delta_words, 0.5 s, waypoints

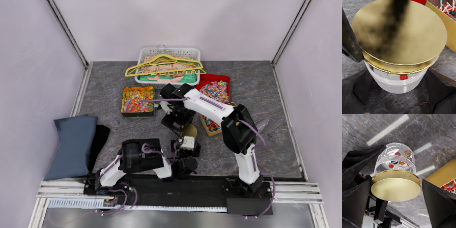R 21 888 436, -10 99 1, 57 5 82, 82. L 35 965 405, 15 14 98, 99 1 -16, 80. Camera 989, -4 87 50, 100 4 0

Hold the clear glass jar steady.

R left 3 down 8 near 1 tipnear 1 cw 2 tipright 5 close 12 L down 1 tipaway 0 close 13
